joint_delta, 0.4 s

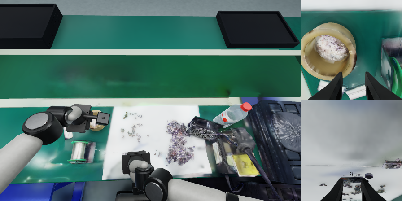R joints -58 22 -86 -95 -64 -9 -60, 420 46 38, 40 3 -92, -8 100 0, 21. L joints -60 38 -62 -70 -11 17 -71, 537 247 101, 0 0 -100, -100 7 0, 26. Camera 377 3 666, 43 -3 -90, -2 -100 2

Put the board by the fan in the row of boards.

R517485499524486504506496 L500500500500500500500499
